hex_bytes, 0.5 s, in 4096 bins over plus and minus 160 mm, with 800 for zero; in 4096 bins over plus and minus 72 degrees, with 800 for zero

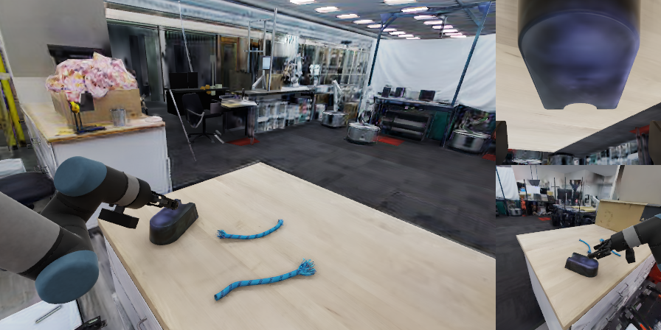R -234 392 618, 26 64 72, -94 0 34, 85. Camera 512, 2 39 92, 100 -5 0

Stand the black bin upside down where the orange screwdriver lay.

done
